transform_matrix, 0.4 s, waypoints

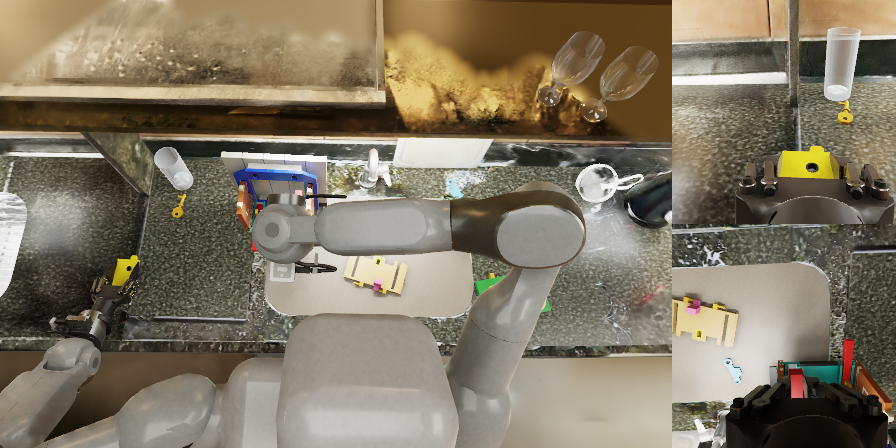R 346 74 263, 26 1 -97, 2 100 2, 16. L 334 517 73, 88 -3 -48, -3 -100 1, 55. Camera 50 -5 1217, 33 -1 -94, 1 -100 1
right matrix: -0.966 0.024 0.257 0.346 0.027 1.000 0.009 0.074 -0.256 0.016 -0.966 0.263; gripper: 0.016
left matrix: 0.479 -0.030 0.877 0.334 -0.008 -1.000 -0.029 0.517 0.878 0.007 -0.479 0.073; gripper: 0.055

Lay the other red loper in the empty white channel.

right matrix: -0.964 0.026 0.266 0.369 0.025 1.000 -0.009 0.080 -0.267 -0.002 -0.964 0.144; gripper: 0.000
left matrix: 0.479 -0.030 0.877 0.334 -0.008 -1.000 -0.030 0.517 0.878 0.007 -0.479 0.073; gripper: 0.042
